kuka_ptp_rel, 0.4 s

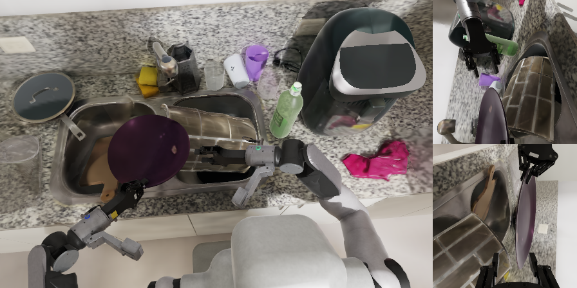R joints 38 22 -36 -121 -28 -8 63, 362 128 379, 26 90 -36, 14 33 93, 44. L joints 66 44 -70 -126 -11 -44 -44, 298 300 361, 68 -66 -31, -38 3 -92, 4. Camera 37 116 1123, 44 -4 -90, -9 -100 0

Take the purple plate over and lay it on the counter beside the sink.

R: PTP_REL {A1 2.17, A2 0.43, A3 -2.42, A4 0.49, A5 -0.40, A6 0.88, A7 -1.24}
R: GRIP(42.8)
L: PTP_REL {A1 0.06, A2 -0.01, A3 0.13, A4 0.11, A5 0.16, A6 -0.01, A7 -0.07}
L: GRIP(0.0)
